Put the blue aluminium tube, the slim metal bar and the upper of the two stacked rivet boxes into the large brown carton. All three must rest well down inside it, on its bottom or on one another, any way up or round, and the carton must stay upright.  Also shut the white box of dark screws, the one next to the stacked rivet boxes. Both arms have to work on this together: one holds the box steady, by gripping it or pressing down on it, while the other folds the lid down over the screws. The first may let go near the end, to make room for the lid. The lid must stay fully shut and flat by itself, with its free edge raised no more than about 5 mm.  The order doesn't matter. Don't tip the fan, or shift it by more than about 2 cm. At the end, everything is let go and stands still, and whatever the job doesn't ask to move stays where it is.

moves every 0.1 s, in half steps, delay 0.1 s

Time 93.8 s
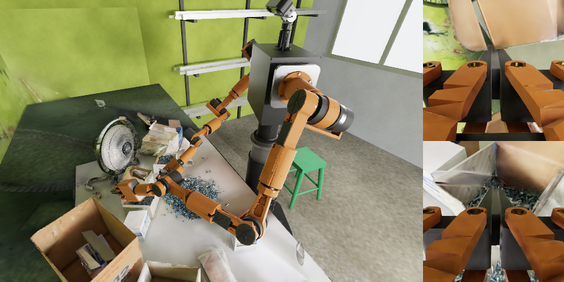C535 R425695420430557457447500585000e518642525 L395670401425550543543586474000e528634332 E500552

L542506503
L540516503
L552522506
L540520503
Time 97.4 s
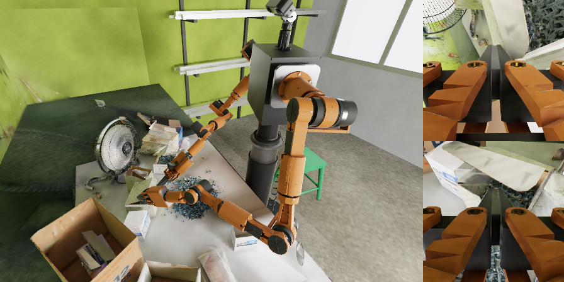C535 R437687423431558456446500584000e522648532 L420684404425550543543586474000e551647333 E500552

R542470525 L508516507
R542472525 L506518504
R536476523 L506518502
R527480516 L506514502
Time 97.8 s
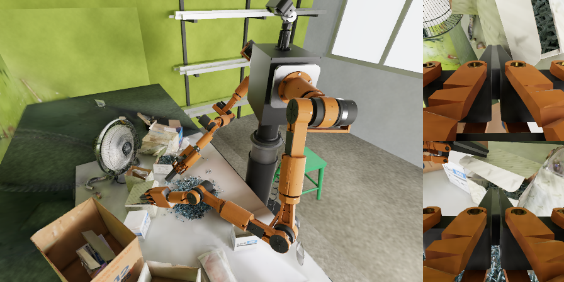C535 R447681428431558456446500584000e527651536 L421687406425550543543587475000e553648335 E500552

R521484514 L504512502
R517486511 L502512502
R513488509 L502512502
R512490507 L502510502
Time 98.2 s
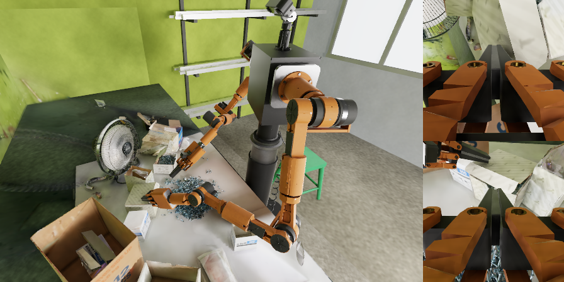C535 R451678431431558456446500584000e529653538 L422690407425550543543587475000e554649336 E500552

R510492507 L502508502
R506494504 L502504500
L502506500
Re490498505 L502510502
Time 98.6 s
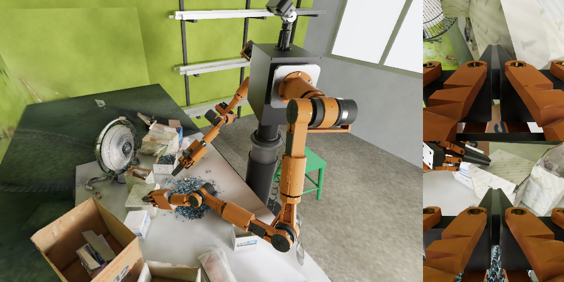C535 R453677432431558456446500584000e530653539 L423691407425550543543587475000e555650337 E500552

Re488498505 L500510502
R496498500 L500508502
L500506500
L500504500
